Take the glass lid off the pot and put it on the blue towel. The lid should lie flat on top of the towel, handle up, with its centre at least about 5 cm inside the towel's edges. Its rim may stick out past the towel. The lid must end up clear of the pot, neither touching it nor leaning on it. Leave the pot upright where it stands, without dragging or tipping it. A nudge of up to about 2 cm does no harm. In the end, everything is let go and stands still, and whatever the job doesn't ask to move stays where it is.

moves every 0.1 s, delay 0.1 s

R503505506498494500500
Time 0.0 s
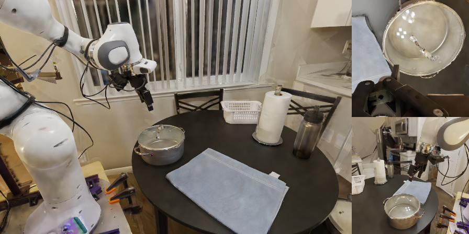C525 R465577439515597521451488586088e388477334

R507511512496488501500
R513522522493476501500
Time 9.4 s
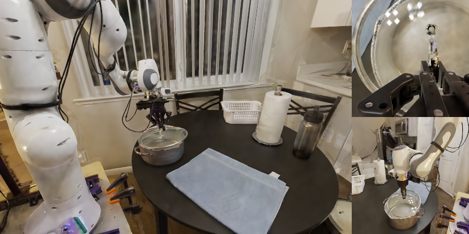C525 R478614452515599492403516520015e428477373

R501498502500500500484
R501498502
R501491502
R501485502
R502471501502500504490
R503457500505500509490
R510450494507499512490
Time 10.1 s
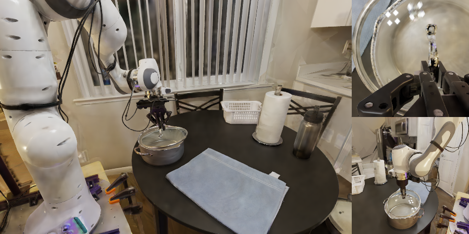C525 R478613453512599492403514521015e428477372

R519448485509498512490
R516459483506498508490
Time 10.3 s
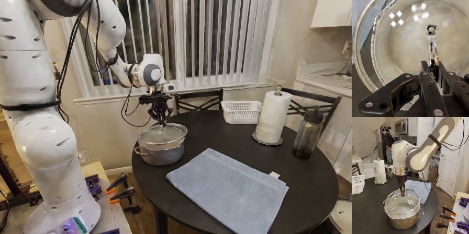C525 R479607453506600496403506522015e427476370

R509472486504498505490
R499483491502497503490
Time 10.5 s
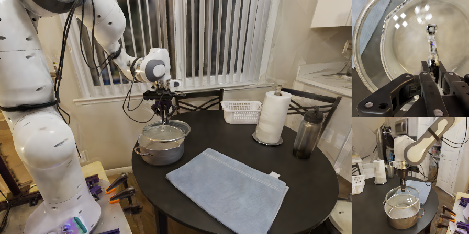C525 R484602450502600499403502523015e425475367

R494488496501497502490
R494489497501498501490
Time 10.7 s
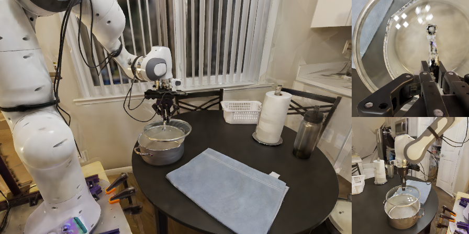C525 R484602450501600499403501523015e425475366

R494489497
R495489497
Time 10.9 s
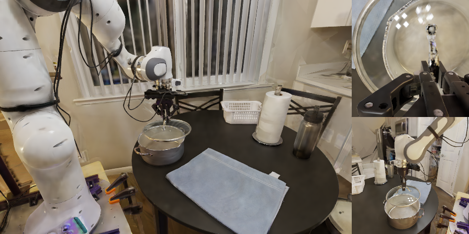C525 R483601450500600499402500522015e424475366

R497491497
R499495496
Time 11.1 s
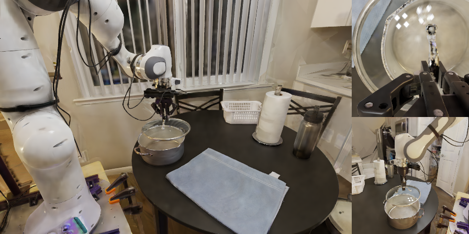C525 R483600450500600500402500521015e424475365

R500499496
R501502497
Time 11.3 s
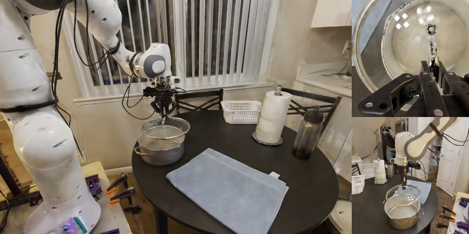C525 R482598450500600500402500521015e422474364

R501503498
R501502501
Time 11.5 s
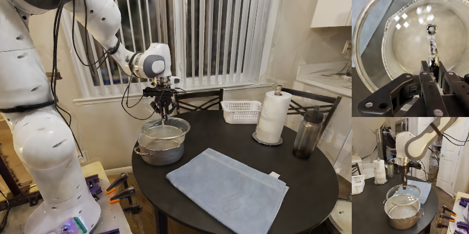C525 R482598449500600500402500521015e422474364

R501501502
R501500503
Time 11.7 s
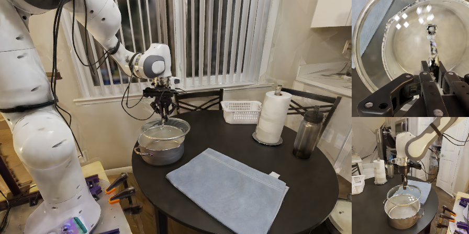C525 R482599449500600500402500521015e422474364

R501500503
R501500503
R502500503
R502500502
R502500502
R514500494
R526500485
R546500472
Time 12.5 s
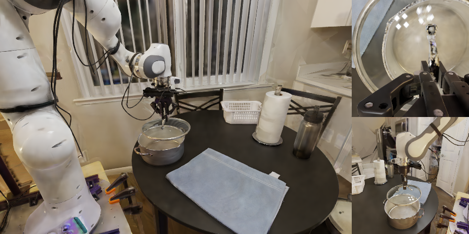C525 R483599448500600500402500521015e422474364

R560500461
R569500456
